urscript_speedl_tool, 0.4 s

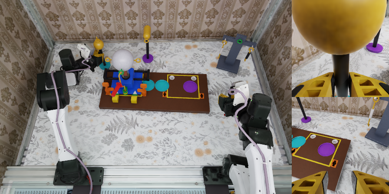R 294 761 437, -23 43 87, 97 0 25, 28. L -252 860 747, 74 14 66, 67 1 -74, 15. Camera 959, -2 87 50, 100 3 0

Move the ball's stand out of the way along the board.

speedl(in_tool([0.000, 0.000, 0.000, 0.00, 0.00, 0.00]), a=5) # right
rq_move(177) # right
speedl(in_tool([0.008, -0.004, -0.001, 0.01, 0.02, 0.02]), a=5) # left
rq_move(135) # left
